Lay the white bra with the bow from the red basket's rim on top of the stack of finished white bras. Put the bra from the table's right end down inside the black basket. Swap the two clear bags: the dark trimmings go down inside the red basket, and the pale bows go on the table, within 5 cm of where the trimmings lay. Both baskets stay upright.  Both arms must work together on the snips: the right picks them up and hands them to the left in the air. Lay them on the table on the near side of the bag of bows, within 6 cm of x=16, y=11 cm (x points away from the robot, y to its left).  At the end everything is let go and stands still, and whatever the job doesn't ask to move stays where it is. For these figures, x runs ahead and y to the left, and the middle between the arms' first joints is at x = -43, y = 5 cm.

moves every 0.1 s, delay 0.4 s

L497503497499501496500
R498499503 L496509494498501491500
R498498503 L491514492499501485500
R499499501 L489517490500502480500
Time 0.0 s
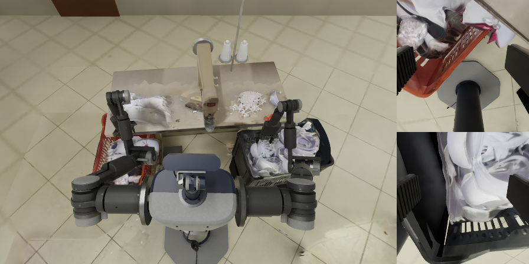C560 R593804406496600492600503497074e618770354 L388790411499600493577505564075e409765368

L487517489504501478500
R499499502 L487517490507501477500
L488518491511501478500
L488519492513499480500
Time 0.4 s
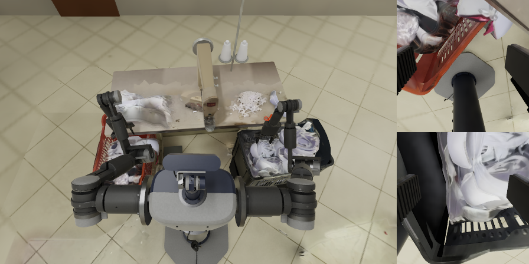C560 R593804406496600492600503497074e618770354 L387793409515599491579493560075e406765368

L488521494515497482500
L489522495517497483500
L489526496518495487500
L489529498519492489500
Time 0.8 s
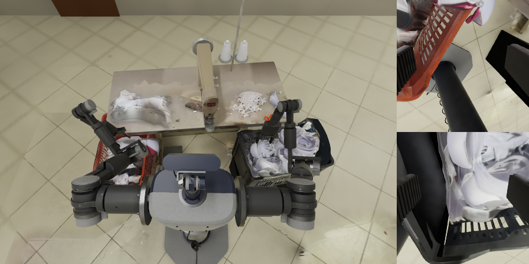C560 R593804406496600492600503497074e618770354 L382799406545589501575461553075e398769366

L491536504517494487500
L492542509515497485500e487512481
L496549517513500482500e473508484
L499552524512503479500
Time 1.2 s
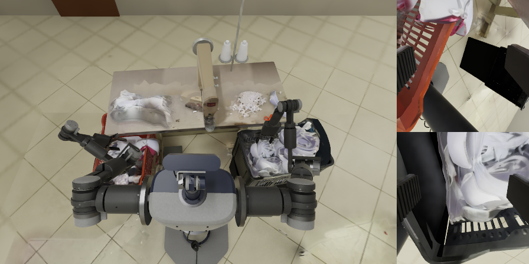C560 R593804406496600492600503497074e618770354 L378808406563574525562433540075e393775358

L506548519508503483500
L511541515505501488500
L514527511503500492500
L512517505500500495500
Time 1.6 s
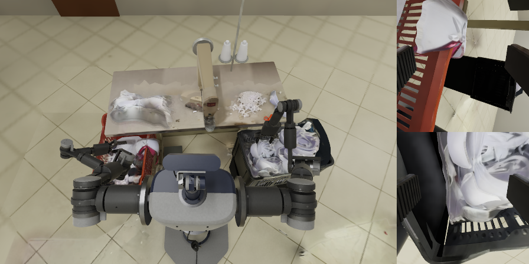C560 R593804406496600492600503497074e618770354 L376825413577549540544413522075e386780351

L507509502
L503503500
L501502500
L501502500
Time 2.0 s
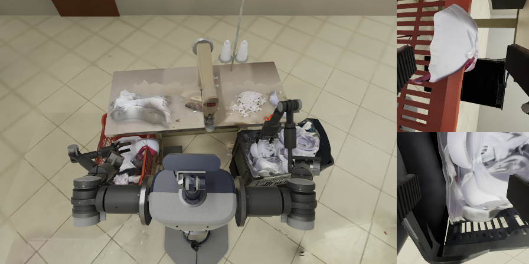C560 R593804406496600492600503497074e618770354 L380839419585533541530406514075e374779348

L501502500
L501502500
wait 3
L507508503
L514516505
L519518507
L521517508
L522513509
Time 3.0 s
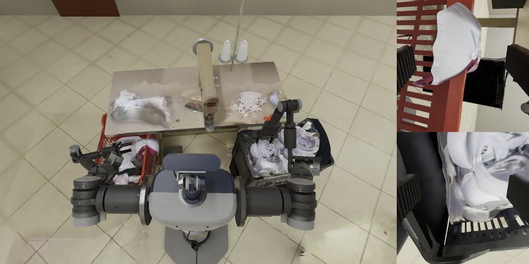C560 R593804406496600492600503497074e618770354 L382841420585533542529405514075e373779348

L521509509
L519506509
L518505509
L510503505
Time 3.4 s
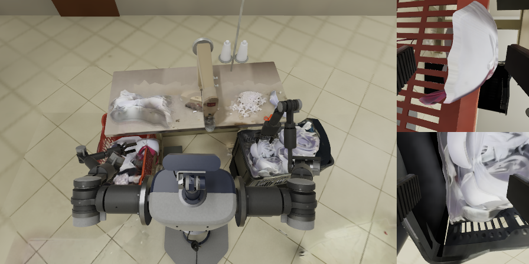C560 R593804406496600492600503497074e618770354 L388848423584533542529406514075e374779348

L504500501
hold
hold
hold
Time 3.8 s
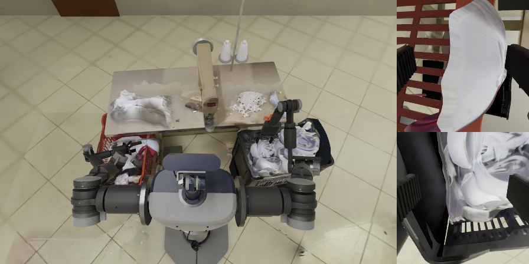C560 R593804406496600492600503497074e618770354 L395850427585532542529405514075e377779350

hold
L500500500500500500494
L500500500500500500494
L500500500500500500488
L500501500500500501488
L500500500500500501488
L500500500500500500488
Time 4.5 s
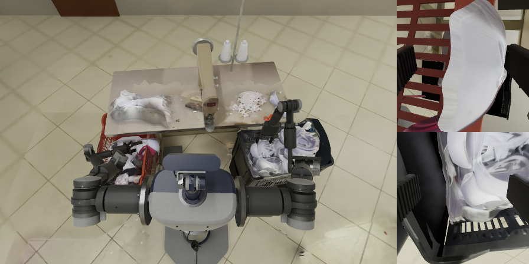C560 R593804406496600492600503497074e618770354 L396850427585532542529405514072e378779350

L501500500500500500488
L501500500500500500488
L501500500500500500488
L501501500500500500494
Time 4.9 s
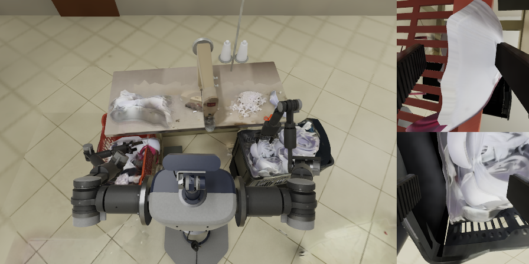C560 R593804406496600492600503497074e618770354 L395850427584533543530405514061e378779350

L501501500500500499494
L501500500500500499494
L501500499500500500504
hold
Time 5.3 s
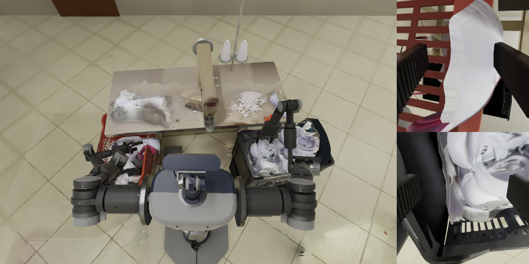C560 R593804406496600492600503497074e618770354 L395850427584533543530406514058e378779350

hold
hold
hold
L501490499501500498500
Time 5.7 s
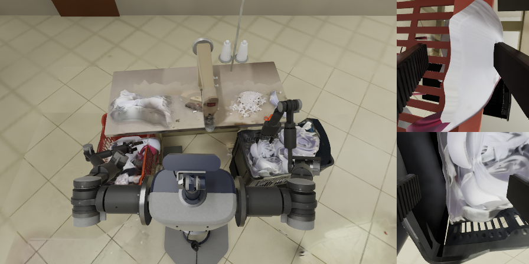C560 R593804406496600492600503497074e618770354 L395850427584532543529405514058e378779350

L501479499502500495500
L500472499503500494500
L501468498504499493500
L501466498504499493500
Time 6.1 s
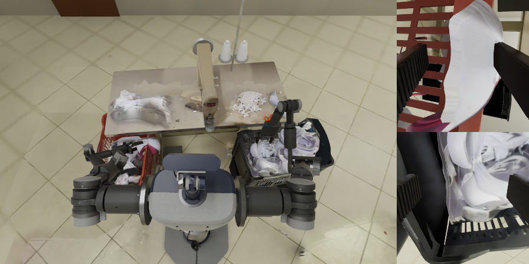C560 R593803406496600492600503497074e618770354 L395849427584533543529405514058e379780350

L501467497503500493500
L501471490503500495504
L500474483503500496500
L500484469502499498504
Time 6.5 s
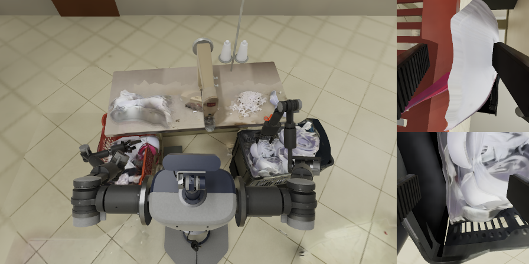C560 R593803406496600492600503497074e618770354 L395838425587524544522403510055e381780350

L500494457
L499491456499500500504
L497483459
L492464474499500502500
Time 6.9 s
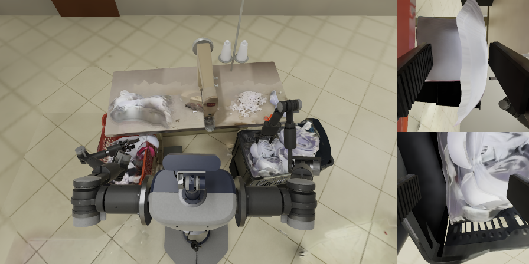C560 R593803406496600492600503497074e618770354 L396826420589515544514401506051e386781349

L490451487498500504500
L487440499500500505500
L486435502500501504500
L485434504500501504500
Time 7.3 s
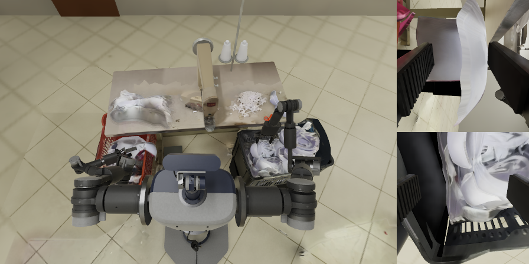C560 R593803406496600492600503497074e618770354 L394819402589516544514401507049e392783345

L484433505500500505500e487470536
L485432506500500505500e484466536
L485434507500501505500
L488436520500501505500
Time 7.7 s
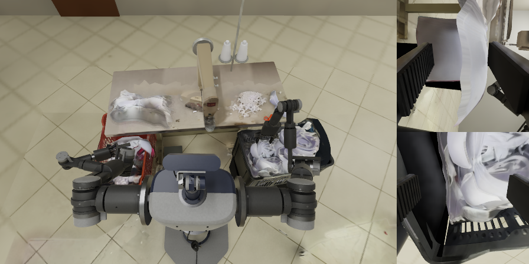C560 R593803406496600492600503497074e618770354 L391795399589521541518402510049e394776356

L491444526500501506500
L497452544500499505500e488479517
L501464555500498505500e490489508
L507484558498499505500
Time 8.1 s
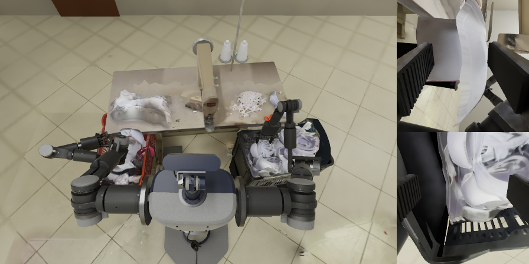C560 R593803406496600492600503497074e618770354 L385768402588526540523404513049e388765368

L510493562498499504500
L513501563498499503500
L514503563499498502500
L513506555499499502500
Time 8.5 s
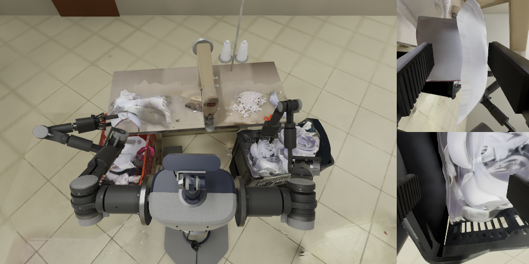C560 R593803406496600492600503497074e618770354 L384751421585533541530406514049e383758374

L512507548499499502500
L508512535
L506515525499500501500
L503521516
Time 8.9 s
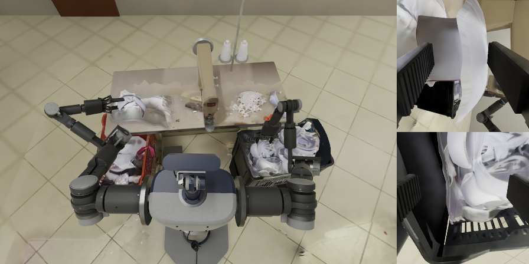C560 R593803406496600492600503497074e618770354 L389750448582537544533407517049e382755376

L502525510
L501525504
L501522501
L500512500
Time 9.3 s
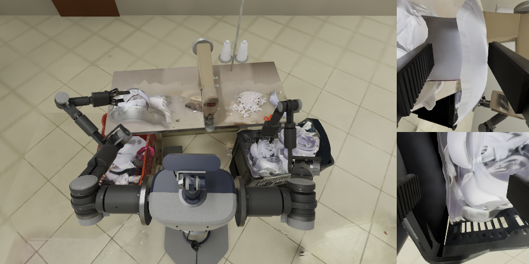C560 R593803406496600492600503497074e618770354 L393755462581538545534408518049e382753377

L500504499
hold
hold
L499501500500499500526
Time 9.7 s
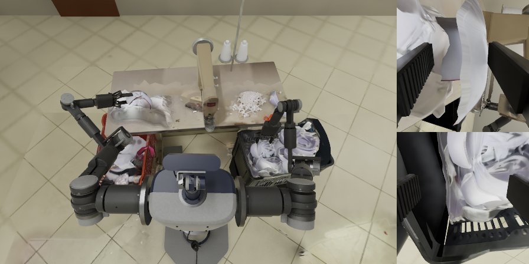C560 R593803406496600492600503497074e618770354 L394763464581538544534408517049e382756376

L500501500500499500526
L500501499499500500520
L500500500500500500505
hold
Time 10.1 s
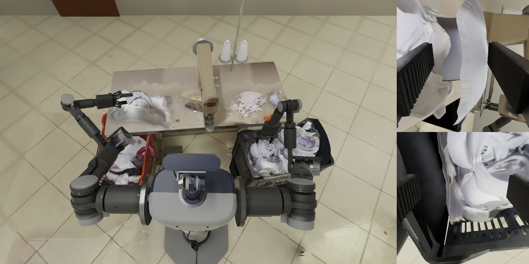C560 R593803406496600492600503497074e618770354 L393764464581538545534408517052e381756375

hold
hold
hold
hold
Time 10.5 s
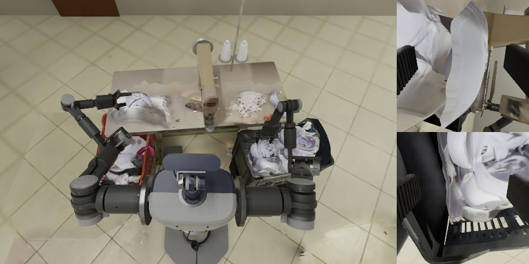C560 R593803406496600492600503497074e618770354 L393765464581539545534408518073e381757375

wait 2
L491499494
L481498489
L471492485497499501500
L467487482495498502500
L479472491487495504500
L493461498480493506500
L514459505480492508500
L529465507480490508500
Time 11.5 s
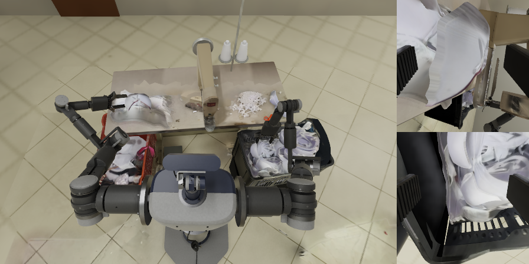C560 R593803406496600492600503497074e618770354 L385764459580542543536409522073e377755376

L551482509484490507500
L564497511488490506500
L572507509489490504500
L572509508490490504500e549508496
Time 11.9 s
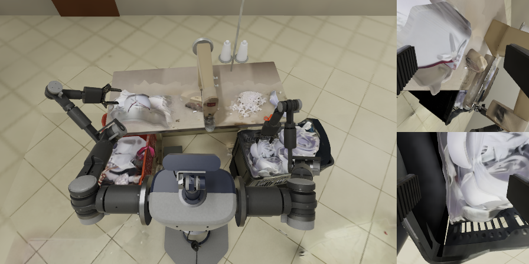C560 R593803406496600492600503497074e618770354 L384751457570560539537423552073e378744382

L571511508490491504500e541508494
L569515508490492505500
L567519508490494504500
L568522508491495503500e527502494
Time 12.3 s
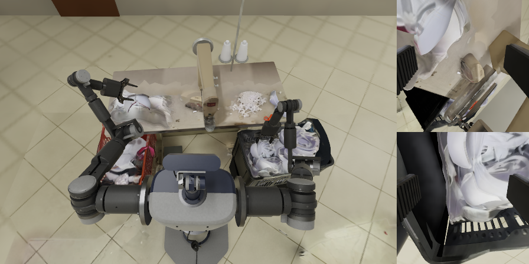C560 R593803406496600492600503497074e618770354 L408749461558573537532439572073e398740385

L564526509492496503500e517504495
L560532509492498503500
L558534509493498502500
L558534509493499501500
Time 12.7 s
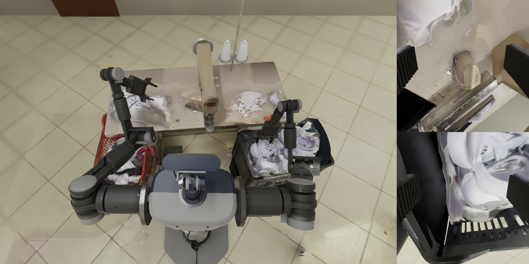C560 R593803406496600492600503497074e618770354 L434756465548581533524452584073e413742383

L552533508494499502500e498493505
L545531508494499502500e496488508
L530522506496500502500
L518513504497499502500
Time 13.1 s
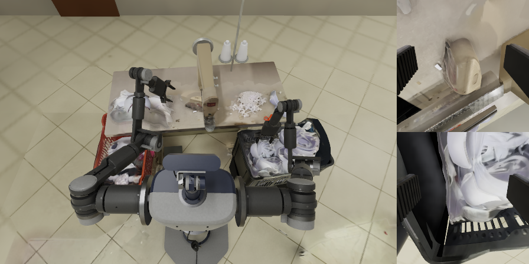C560 R593803406496600492600503497074e618770354 L459768470544586527520461590073e420741382

L510505502
L503501500e494500502
Le493502502
L498500501
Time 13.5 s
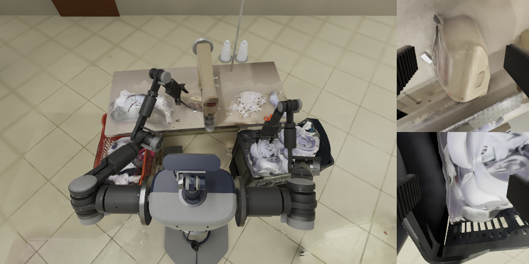C560 R593803406496600492600503497074e618770354 L476779473542588521520468593073e420738384

hold
hold
hold
hold
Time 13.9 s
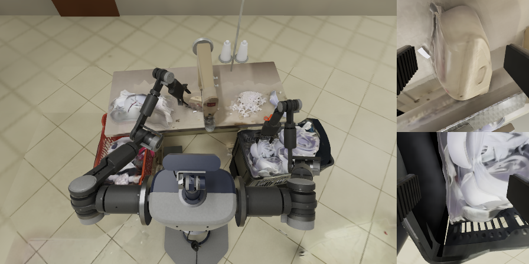C560 R593803406496600492600503497074e618770354 L479779472542588520520469593073e420736384

L508502500
L517503501
L520507501
L520510502e495495504
L514514503e491496505
L508516504
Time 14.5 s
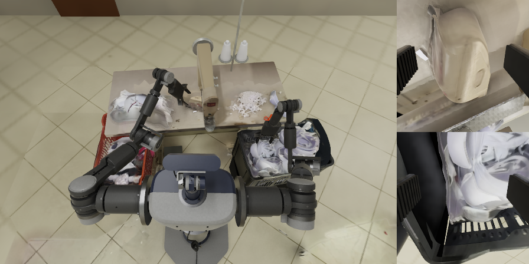C560 R593803406496600492600503497074e618770354 L480780473542588520519469593073e420736385

L505515504
L506513502
L503507501e492499503
L501502500e490500503
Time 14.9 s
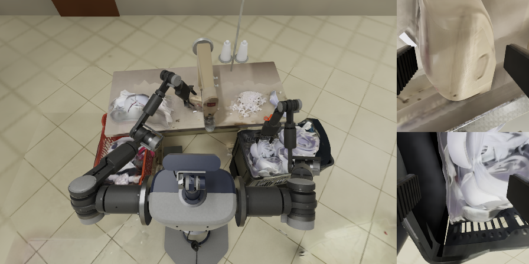C560 R593803406496600492600503497074e618770354 L488785474543588520520469593073e420733386

L497501501
hold
hold
hold
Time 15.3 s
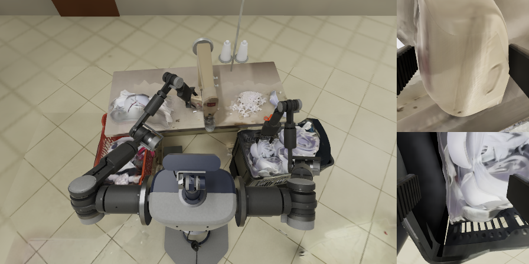C560 R593803406496600492600503497074e618770354 L491789474543588520520469593073e419732386

hold
L500500500500500500495
L500500500500500500495
L500500500500500500495
L500500500500500500491
L500500500500500500491
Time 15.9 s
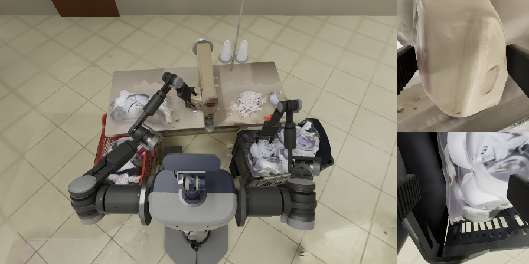C560 R593803406496600492600503497074e618770354 L490789474542588520520469593073e418732387

L500500500500500500491
L500500500500500500491
L500500500500500500495
L500500501500500500495
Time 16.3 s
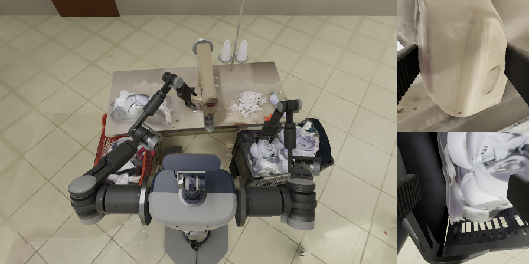C560 R593803406496600492600503497074e618770354 L490788474542588520520469593065e418732387

L500500500501500500495
L500500500500500500505
hold
hold
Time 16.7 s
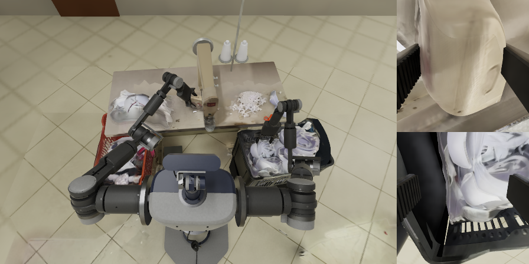C560 R593803406496600492600503497074e618770354 L490788475542588520520469593062e418732387

hold
hold
hold
hold
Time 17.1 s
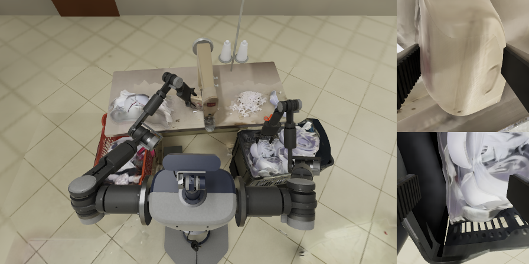C560 R593803406496600492600503497074e618770354 L490789475543588521519469593062e418732387

L496490498
L492481496
L488474493
L486471488e476501506
L485478478499501501500e473505504
L481487470498503504500
L484493455496503504500
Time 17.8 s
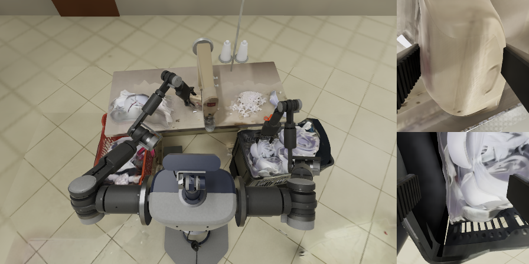C560 R593803406496600492600503497074e618770354 L488783473542588520520469593062e416732387

L485496444495504504500
L485499439495504504500e479523493
L484499439495504504500e479520493
L480501440495505505500
